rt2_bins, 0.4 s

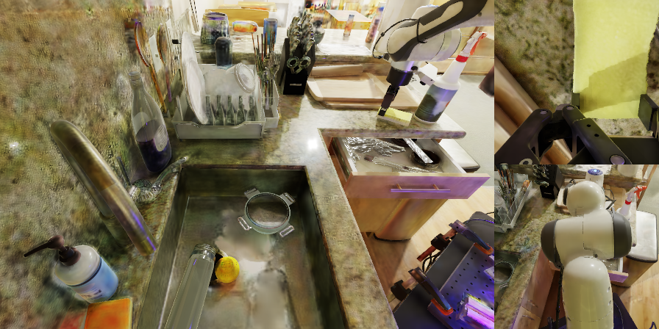R 606 -313 194, 0 1 -100, -33 94 1, 59. Camera 255 618 665, 58 -44 -68, -59 -81 3

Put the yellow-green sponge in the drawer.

0 93 207 129 128 128 200 201
